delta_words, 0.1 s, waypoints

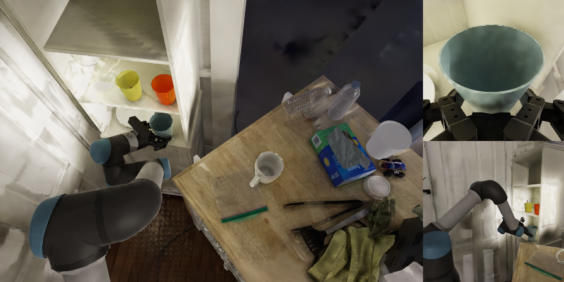R -195 1009 556, 58 57 58, 70 0 -71, 75. Camera 997, 0 89 45, 100 0 0

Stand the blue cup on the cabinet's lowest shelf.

R up 1 tipaway 0 open 10
